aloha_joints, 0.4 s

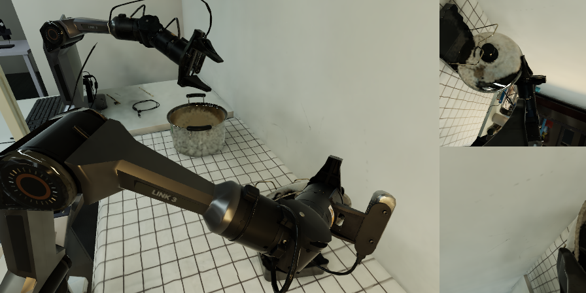R joints -23 110 -78 85 54 -20, 505 -329 215, 77 54 -35, -30 -19 -93, 6. L joints -27 91 -83 -58 33 -36, 380 -15 351, 51 -79 -35, 34 -18 92, 69. Camera 200 -592 534, 28 79 -54, 94 -33 0
[-0.467, 1.585, -1.455, -1.005, 0.576, -0.636, 0.69, -0.393, 1.925, -1.355, 1.476, 0.940, -0.348, 0.06]

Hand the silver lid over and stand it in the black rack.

[-0.467, 1.585, -1.455, -1.005, 0.576, -0.636, 0.70, -0.397, 1.940, -1.309, 1.530, 0.954, -0.424, 0.00]
